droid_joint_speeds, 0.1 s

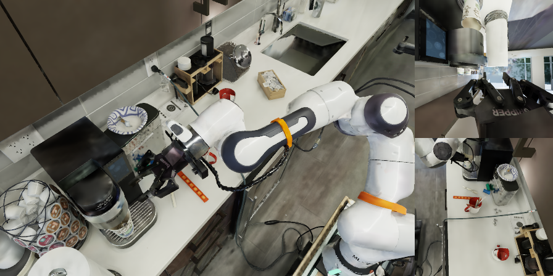R joints -54 55 99 -122 -7 164 -53, 543 427 371, 16 92 -37, -98 18 2, 52. Camera 187 525 999, 43 -44 -79, -72 -69 -1

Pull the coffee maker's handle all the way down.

[0.02, -0.02, -0.01, 0.01, 0.01, 0.00, 0.01, 0.00]
